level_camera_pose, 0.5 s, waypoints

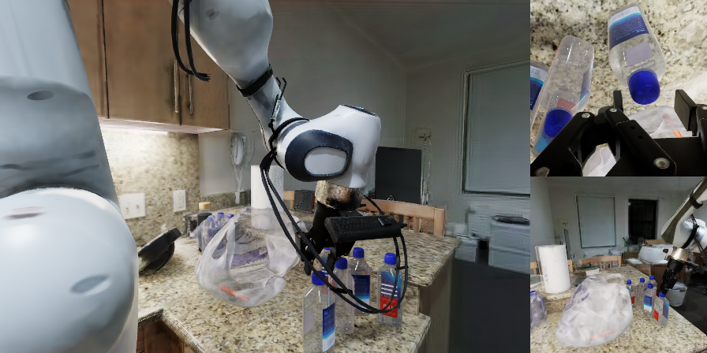R 117 242 555, -13 94 32, -94 -2 -33, 53. Camera 435, 0 7 100, 100 1 0
R529560389487594532406498467053

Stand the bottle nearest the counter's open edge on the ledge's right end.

R529564389487594531406497467053
